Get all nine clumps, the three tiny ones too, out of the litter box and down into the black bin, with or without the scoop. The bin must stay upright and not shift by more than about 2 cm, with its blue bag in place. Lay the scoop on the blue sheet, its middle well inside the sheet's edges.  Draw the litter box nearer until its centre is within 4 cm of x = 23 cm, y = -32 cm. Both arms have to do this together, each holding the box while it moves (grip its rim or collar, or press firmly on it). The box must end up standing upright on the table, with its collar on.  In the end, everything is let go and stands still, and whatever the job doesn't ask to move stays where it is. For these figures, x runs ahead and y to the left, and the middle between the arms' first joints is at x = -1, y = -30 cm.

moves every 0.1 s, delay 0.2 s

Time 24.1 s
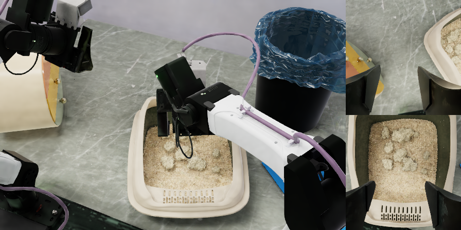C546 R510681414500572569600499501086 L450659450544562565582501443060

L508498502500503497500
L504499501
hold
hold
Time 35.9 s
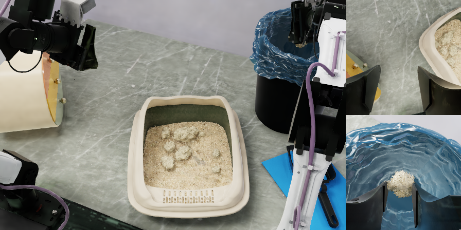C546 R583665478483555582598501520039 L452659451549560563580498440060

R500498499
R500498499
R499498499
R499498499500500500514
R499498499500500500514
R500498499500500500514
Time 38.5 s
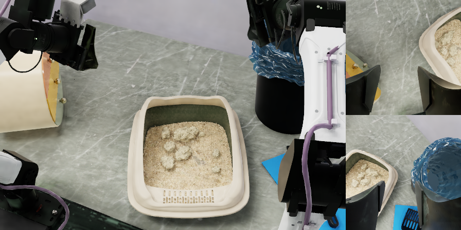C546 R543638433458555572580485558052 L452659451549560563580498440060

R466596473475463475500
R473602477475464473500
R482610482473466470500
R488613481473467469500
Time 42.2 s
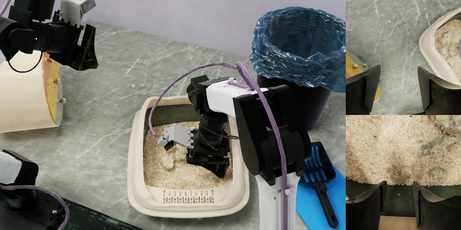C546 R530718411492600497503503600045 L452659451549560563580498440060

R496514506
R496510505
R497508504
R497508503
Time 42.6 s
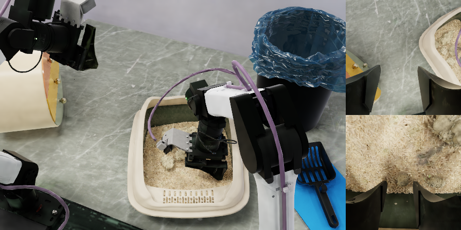C546 R529721412491600499503501600045 L452659451549560563580498440060

R497508502
R497508502
R498508501
R498505501
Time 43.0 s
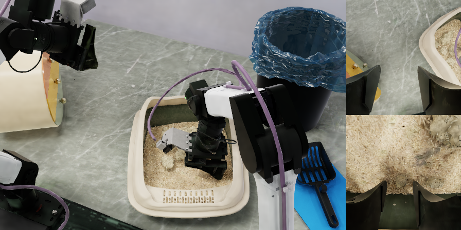C546 R528722413491600499503501600045 L452659451549560563580498440060

R499504501
R499504501
R499504501
R499504501
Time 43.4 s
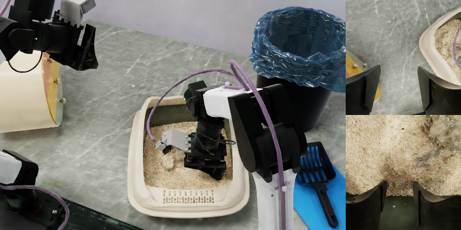C546 R528722413492600499503501600045 L452659451549560563580498440060

R499504501
R499503500
R499503501
R499504501
R499504501
R499503500
R499503500499500501460
R499503501499500501460
R499503497498500501467
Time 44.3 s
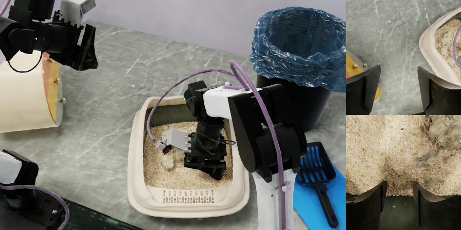C546 R528722414492600501503499600034 L452659451549560563580498440060

R499500495497500501485
R499500495497500501485
R499500495498500501485
R499490495
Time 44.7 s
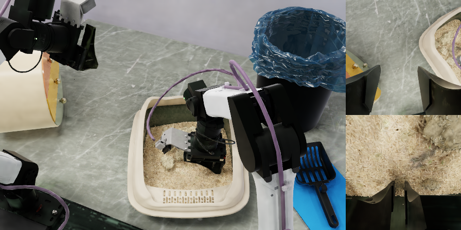C546 R528722414492600501504499600016 L452659451549560563580498440060

R499480495
R500456495499504499490
R500433497502508496490
R500408503507516498490
R502392506511522500490
R508384506514529506490
R512384505515533511490
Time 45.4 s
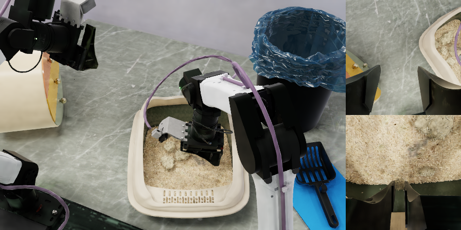C546 R526708416494600504513497599016 L452659451549560563580498440060

R515390506516536517490
R519395508516538522490
R520400514519538526490
R519403518521536528490
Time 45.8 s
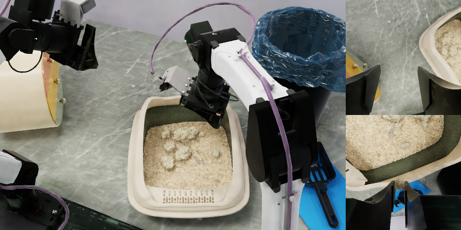C546 R528679423486596523543485589016 L452659451549560563580498440060

R521406523525535530490
R523407527527533530490
R530410536531532530490
R535408546535532529490
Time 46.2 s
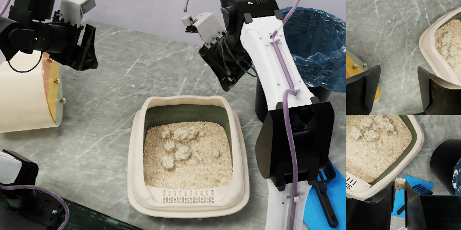C546 R534659432476586546575486565016 L452659451549560563580498440060

R544414555536530527490
R550417560537528524490
R557432565534521519490
R562449568529516514490
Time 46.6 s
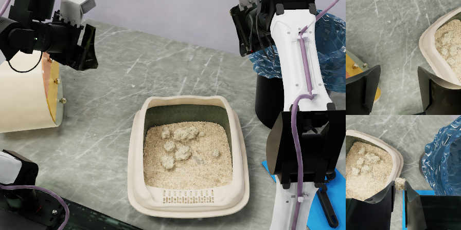C546 R546643447478565572594494534016 L452659451549560563580498440060

R566475565521509509490
R567490560516504505490
R557511543511500501490
R547524529507498499490
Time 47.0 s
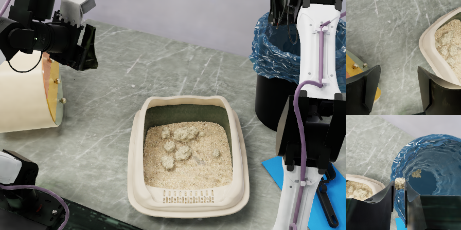C546 R567644469483552584598502518016 L452659451549560563580498440060

R532527514503497497490
R524523510502496495490
R518515508502496494490
R515511504500497494490
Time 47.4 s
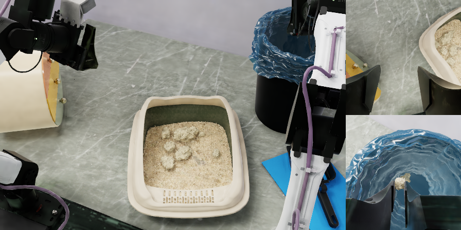C546 R578660476483555582598506517016 L452659451549560563580498440060

R513499501502498495490
R511488499504499495490
R510478498506499495490
R509474497506499496490
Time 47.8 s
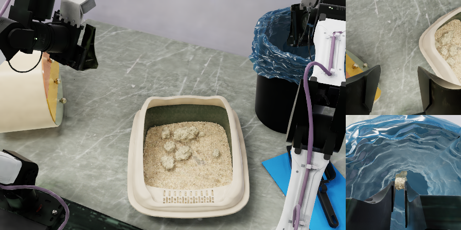C546 R580669478482559578598506519016 L452659451549560563580498440060

R509474497506500496490
R509474497506500496490
R508474497506500496490
R505475498506500497490
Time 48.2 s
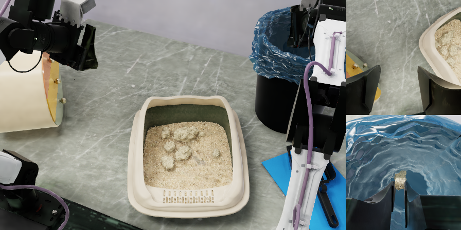C546 R581669478482559579598505519016 L452659451549560563580498440060

R502477498505500498490
R499481498504499499490
R498484498504499499490
R497487498
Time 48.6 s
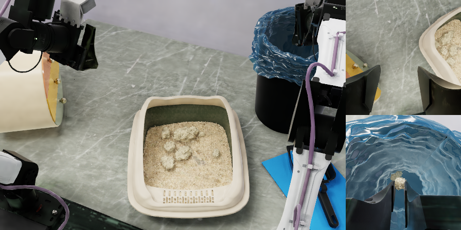C546 R583667478483558580598502519016 L452659451549560563580498440060

R498492498
hold
R500508502
R500513503
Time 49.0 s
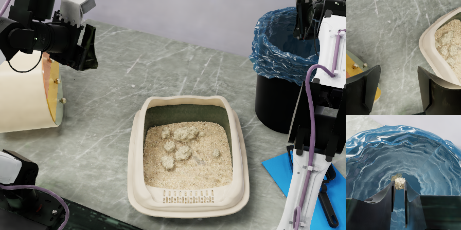C546 R582660477483554583598500520016 L452659451549560563580498440060

R501513502
R501513502
R500512502
R500508502
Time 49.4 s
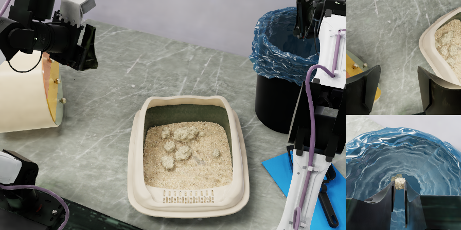C546 R582661477483554582598500520016 L452659451549560563580498440060

R501506502
R500506502
R500506502
R500506502499500501540
R500506501499501501540
R500505501499501501537
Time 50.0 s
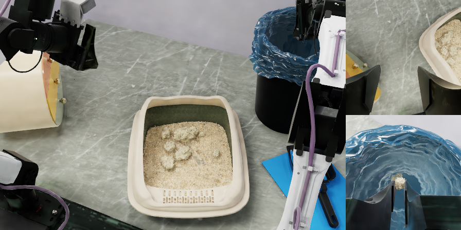C546 R582661477483554582598500520018 L452659451549560563580498440060

R500503501499500500505
hold
hold
R500498499
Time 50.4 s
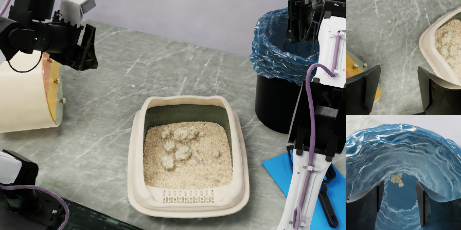C546 R582663477483555582598501520056 L452659451549560563580498440060

R496484497503500500500
R493472496506501501500
R486449493511501502500
R479426491516500502500
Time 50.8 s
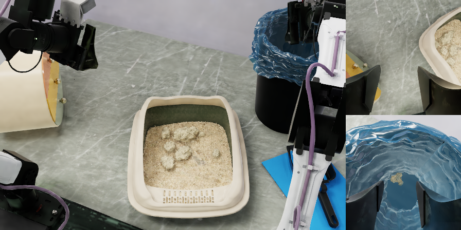C546 R582665478483556581598501520056 L452659451549560563580498440060

R465405482519500502500
R451391474521500502500
R431401463518503503500
R420419455513508505500
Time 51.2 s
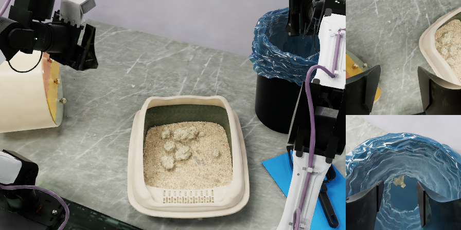C546 R578650475483547586598502518056 L452659451549560563580498440060

R419460449504517507500
R425488450498525509500
R438520453492533511500
R449536457488538512500
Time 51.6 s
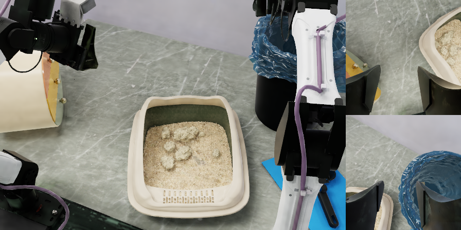C546 R545633458486541590599506513056 L452659451549560563580498440060

R460547460485543513500
R466552459482546513500
R471559457479548514500
R473569457476549515500
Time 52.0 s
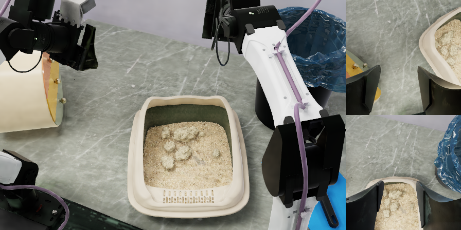C546 R524645447506555583597517482056 L452659451549560563580498440060

R476578459474549515500
R476577459474548515500
R477573457476545516500
R477569457478543516500
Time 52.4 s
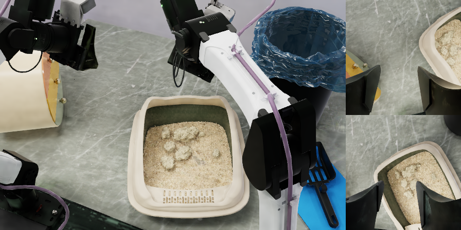C546 R512666438522576562582520447056 L452659451549560563580498440060

R476570459480540516500
R474575460480536517500
R476576461481530515500
R477572465483524513500
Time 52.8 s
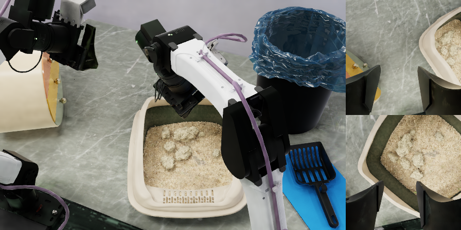C546 R504686430526590537554518418056 L452659451549560563580498440060

R481552475489518510500
R484538483493513507500
R490522488496508504500
R496513490497505501500
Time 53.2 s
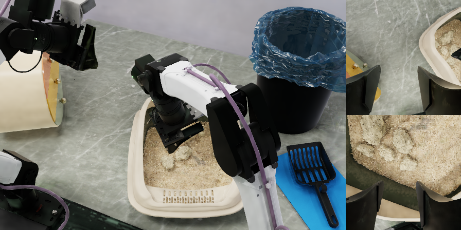C546 R497705422519596519534512407056 L452659451549560563580498440060

R501509489497503498500
R504508488496501497500
R506508487496501496500
R506508487496500495500
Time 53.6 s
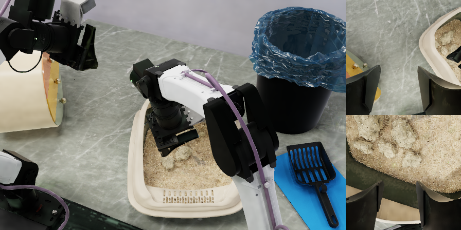C546 R496706423516597519530514406056 L452659451549560563580498440060

R506507488496500496500
R505503492498500497500
R506502495498500497500
R506501497499500497500
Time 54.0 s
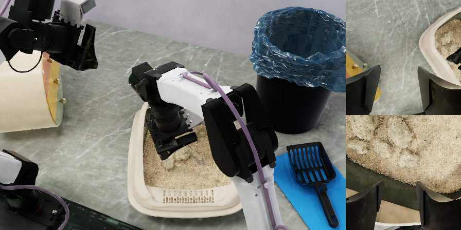C546 R495707421517597517531511406056 L452659451549560563580498440060

R504499499
R503498501
R502498501
R501498502
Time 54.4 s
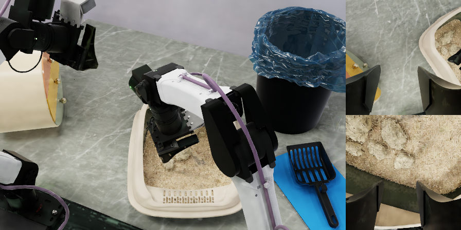C546 R497708420519597516531509405056 L452659451549560563580498440060

R500498502
R500498502
R499499501
R499499501
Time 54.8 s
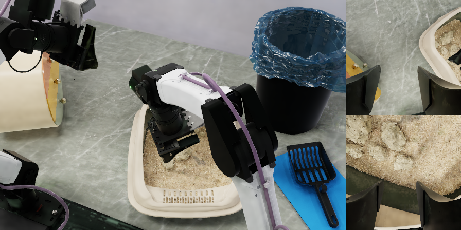C546 R497708420520597516531509405056 L452659451549560563580498440060

R499499501
R499499501
R499499501
R499499501
R499505501
R500511501
R501523501
R503534500
R503533502
R502529505
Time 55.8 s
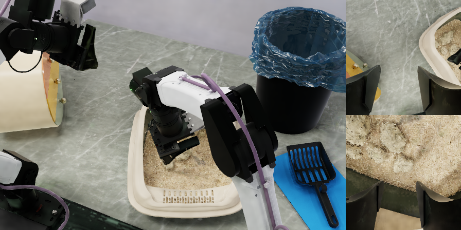C546 R498712419520597516531509405056 L452659451549560563580498440060

R500522507
R500518505
R501514504
R502511502
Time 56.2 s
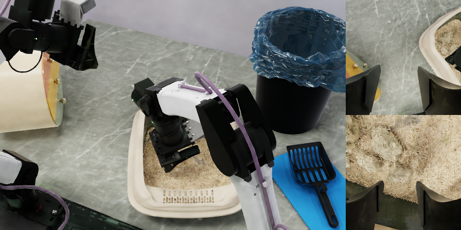C546 R497718420519597517531510405056 L452659451549560563580498440060

R502509501
R503508500
R503509499
R503508499
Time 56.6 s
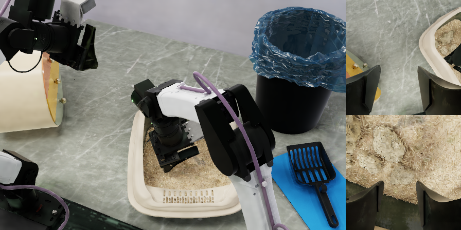C546 R497719420519597518531511406056 L452659451549560563580498440060

R503506499
R502502501
R502499501
R502499501
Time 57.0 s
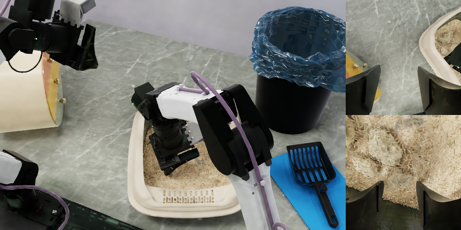C546 R497721420520597517532510406056 L452659451549560563580498440060

R501499501
R501499501
hold
hold
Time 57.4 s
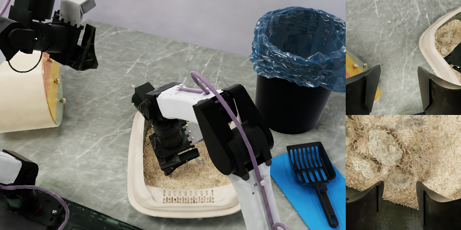C546 R498721420520597516531510406056 L452659451549560563580498440060

R498499499
R498499499
R498499499
R498499499500500500460
R499499499500500500460
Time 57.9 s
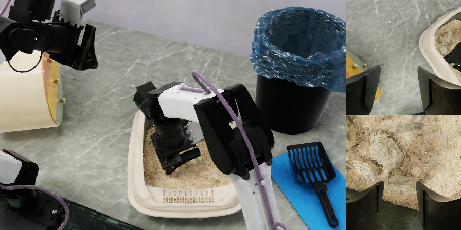C546 R498721420520597516531510405056 L452659451549560563580498440060

R499499499500500500460
R499499500500500500468
R499499499500500500468
R499499500500500500468
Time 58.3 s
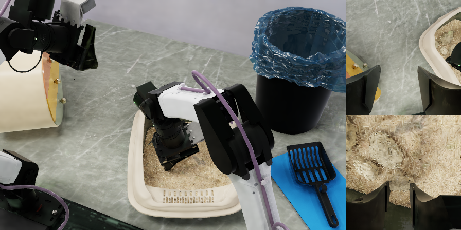C546 R498721420520597516531510405033 L452659451549560563580498440060

R499488500
R500477500
R508455496501499498490
R515433495504497497490
R534419492507495493490
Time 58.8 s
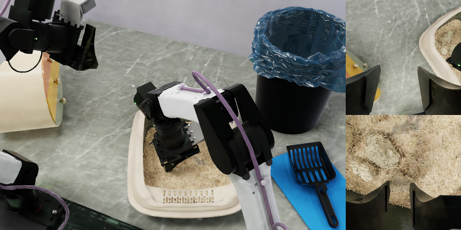C546 R499720419521597514531506405033 L452659451549560563580498440060

R551411489510492489490
R565413489511490485490
R574419490510489481490
R577426492509488477490
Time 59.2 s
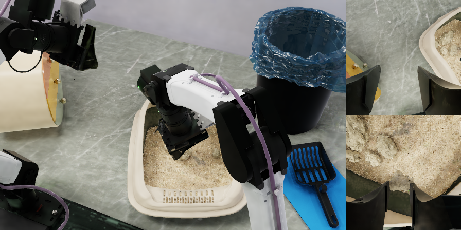C546 R508698416525594523537512408033 L452659451549560563580498440060

R575429493509486474490
R574427499510485473490
R573421505513485472490
R573417511514485473490
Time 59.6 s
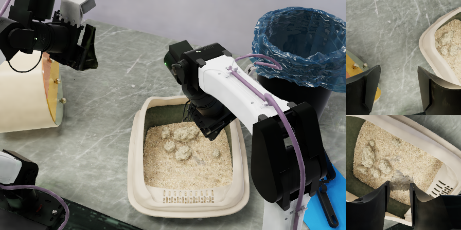C546 R529679414540585533549511414033 L452659451549560563580498440060

R573416514515485472490
R570417522515484473490
R568417529515484474490
R565416540515485476490
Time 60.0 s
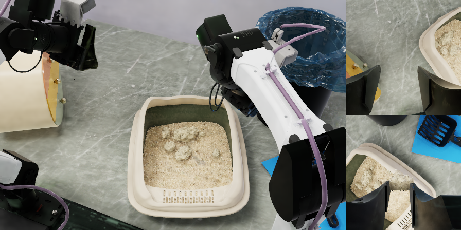C546 R552658416553569549564505423033 L452659451549560563580498440060

R562416548515485477490
R558421560515486480490
R553430571512485483490
R545454588508487488490
